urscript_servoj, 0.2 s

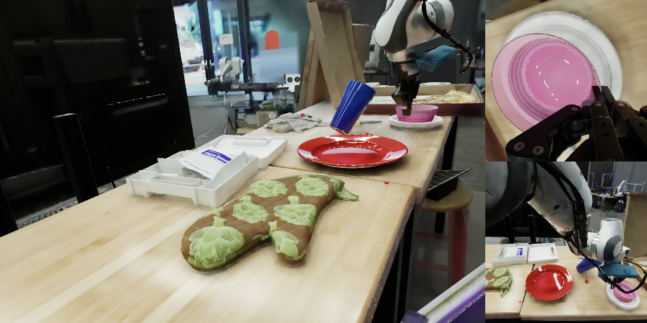R joints -22 8 -10 -126 -15 142 -28, 481 -333 58, 2 -23 -97, -11 97 -23, 5. Camera -78 585 270, 82 -47 -32, -52 -85 -9
servoj([-0.3925, 0.1457, -0.1703, -2.1975, -0.2581, 2.4803, -0.4884])
rq_move(240)

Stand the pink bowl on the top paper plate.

servoj([-0.3864, 0.1354, -0.1719, -2.2123, -0.2479, 2.4808, -0.5007])
rq_move(173)
